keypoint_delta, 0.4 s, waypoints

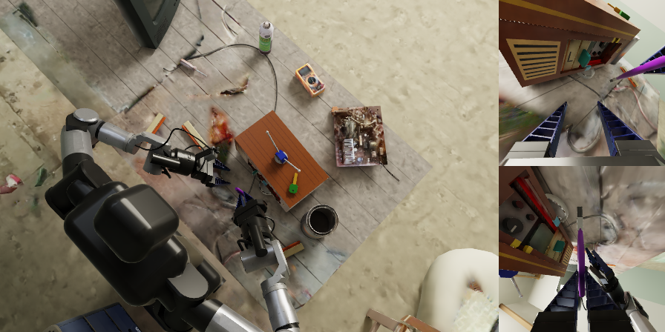R -30 1304 193, -18 69 70, -83 28 -48, 13. L -87 1390 277, 87 48 -15, 7 -40 -91, 61. Camera 1451, -1 97 22, 100 1 0

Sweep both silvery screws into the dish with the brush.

R450500514507566408533554416 L499500499500505506500499498
